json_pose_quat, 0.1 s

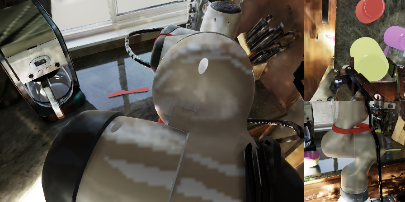R 397 -317 362, 0 2 -100, 99 13 1, 63. Camera -6 -8 1007, 56 -20 -80, -33 -94 0
{"arm": {"position": [0.397, -0.317, 0.362], "rotation": [0.006, -0.658, -0.753, -0.009], "gripper": 0.063}}

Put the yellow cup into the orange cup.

{"arm": {"position": [0.394, -0.269, 0.364], "rotation": [0.002, -0.696, -0.718, 0.000], "gripper": 0.023}}
